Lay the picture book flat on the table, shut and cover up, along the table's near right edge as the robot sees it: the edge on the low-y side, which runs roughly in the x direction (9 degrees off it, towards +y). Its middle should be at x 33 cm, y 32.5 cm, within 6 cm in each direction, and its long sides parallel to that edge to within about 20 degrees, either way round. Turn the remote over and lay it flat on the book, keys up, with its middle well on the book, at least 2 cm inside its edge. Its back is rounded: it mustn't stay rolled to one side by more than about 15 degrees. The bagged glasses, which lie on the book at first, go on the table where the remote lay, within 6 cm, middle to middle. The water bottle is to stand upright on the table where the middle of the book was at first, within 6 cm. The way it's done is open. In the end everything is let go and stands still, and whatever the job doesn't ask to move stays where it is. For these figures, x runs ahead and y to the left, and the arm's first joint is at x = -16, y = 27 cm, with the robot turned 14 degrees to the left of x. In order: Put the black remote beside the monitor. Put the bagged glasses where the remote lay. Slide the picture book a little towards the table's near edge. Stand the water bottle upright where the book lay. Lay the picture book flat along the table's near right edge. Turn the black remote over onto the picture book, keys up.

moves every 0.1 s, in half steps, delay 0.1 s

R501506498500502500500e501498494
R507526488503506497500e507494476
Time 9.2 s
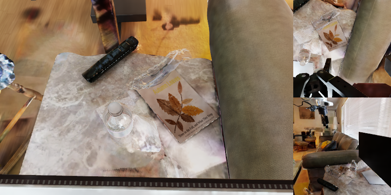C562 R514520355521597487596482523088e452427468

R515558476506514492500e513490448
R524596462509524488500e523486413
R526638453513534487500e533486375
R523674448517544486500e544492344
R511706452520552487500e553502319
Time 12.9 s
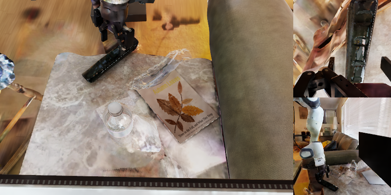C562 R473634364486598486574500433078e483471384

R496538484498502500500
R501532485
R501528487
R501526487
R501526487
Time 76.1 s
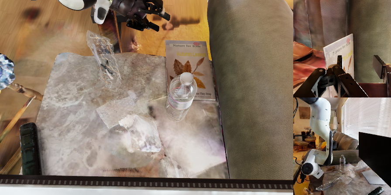C562 R515623382585552494552415494055e448472377

R500538492497498495500
R500536492495498495500
R501534494494496493500
R500534492494496493500
R500528492497496495500
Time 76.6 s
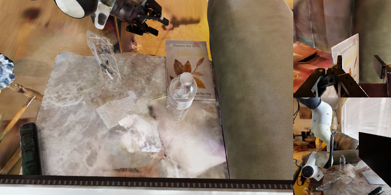C562 R515628381585552494552415495055e447476375

R503524493497498495500
R503518493497498495500
R503514493497498495500
R503512493495498495500
R503512493495498495500
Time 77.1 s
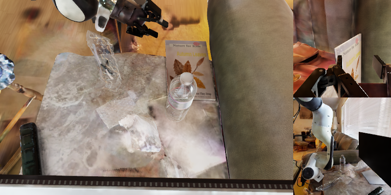C562 R515629381585552494551414495055e447479375

R501512496497498497500
R501510498
R502506500
hold
hold
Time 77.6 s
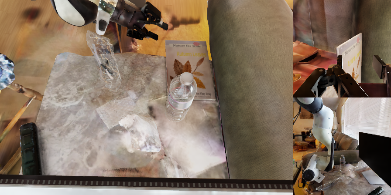C562 R515631380586550494550414496055e447481374

hold
R500496500
R500496500
R500496500
R500496500
R500496500
R500496500
R503522497
R504542493
R506558492500502500500
R505556497
R516554498
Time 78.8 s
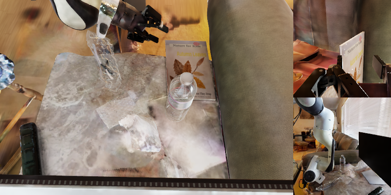C562 R515634379586550493550413496055e447484373

R522546499
R528540496
R528534496
R528530496
R525528494
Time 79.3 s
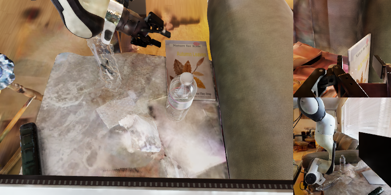C562 R518639379587549495549413497055e449490371

R523526495
R523526495499506502500
R519526495499506502500
R514524497
R509520496
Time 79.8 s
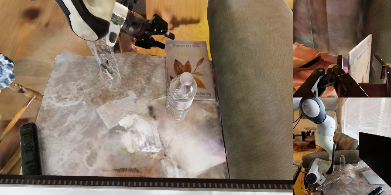C562 R521641379587549494549413497055e450492371

R507518496
R507516494
R506514499
R502512501
R500508502
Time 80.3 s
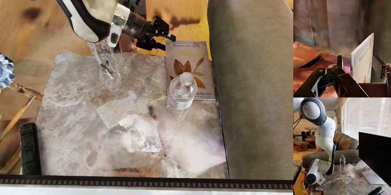C562 R522642378587549492549413496055e450494370

R498504500
hold
hold
hold
hold
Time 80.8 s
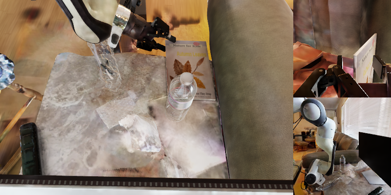C562 R522643379586550492550413496055e451495370

hold
R500498500502500500460
R500496500502500500460
R500496500502500500460
R500496500502500500460
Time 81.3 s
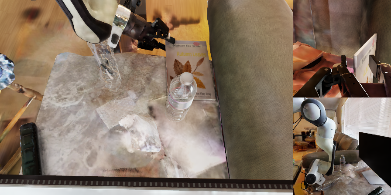C562 R522643379586550492550413496034e451495370

R500498500502500500467
R500498500502500500476
R498498500502500500482
R496498501502500501483
R496500501502500501483
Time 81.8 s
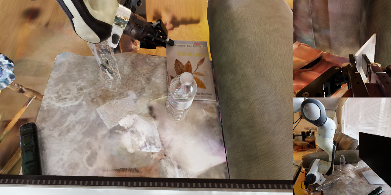C562 R523643378586550492550413496018e451495370

R496500501
R496500501
R496500501
R496502501
R500468502
